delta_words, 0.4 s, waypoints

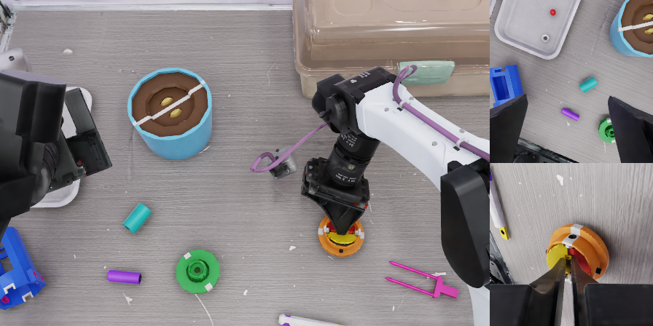R 122 811 267, -31 84 -45, 11 50 86, 8. L -269 598 287, -26 73 63, 93 1 38, 90. Camera 856, -3 90 42, 100 4 0

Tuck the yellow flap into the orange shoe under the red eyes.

R right 1 down 4 near 1 tipnear 1 close 6 L right 0 tipaway 0
